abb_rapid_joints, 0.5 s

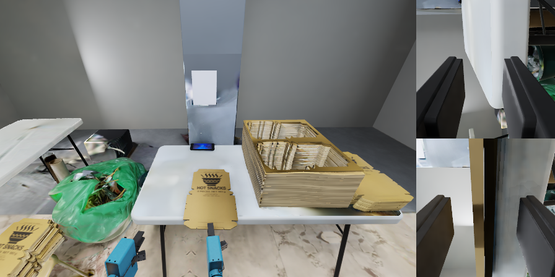R joints 130 -100 -31 55 -41 -87 38, 504 -3 5, 99 11 0, 0 0 -100, 34. L joints -67 -76 138 -112 84 42 9, 456 263 32, 97 -13 -21, -20 4 -98, 20. Torso joints 173. Base. Camera 54 -1 695, 87 1 -50, 0 -100 -1
T_ROB_R: MoveAbsJ [129.9,-100.0,-30.7,54.8,-40.8,-87.1,37.7], vmax, fine, tool0;
T_ROB_R: g_MoveTo 34.5;
T_ROB_L: MoveAbsJ [-67.3,-76.2,137.6,-112.0,83.7,41.8,9.0], vmax, fine, tool0;
T_ROB_L: g_MoveTo 19.8;
Set_torso [172.9];
Set_base [0.0,0.0,0.0];

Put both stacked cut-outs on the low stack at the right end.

T_ROB_R: MoveAbsJ [130.2,-100.7,-30.5,53.3,-40.2,-86.5,38.4], vmax, fine, tool0;
T_ROB_R: g_MoveTo 8.7;
T_ROB_L: g_MoveTo 20.1;
